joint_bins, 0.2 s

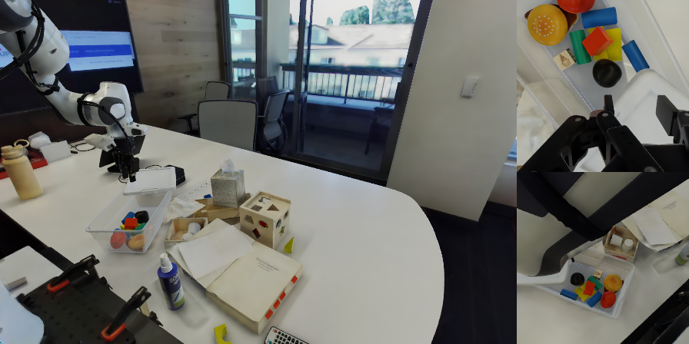R joints 42 37 -10 -106 13 138 28, 520 347 211, -8 1 -100, 9 100 0, 46. Camera 8 -525 666, 77 45 -45, 50 -87 -1

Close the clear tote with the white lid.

122 141 138 154 119 111 92 133
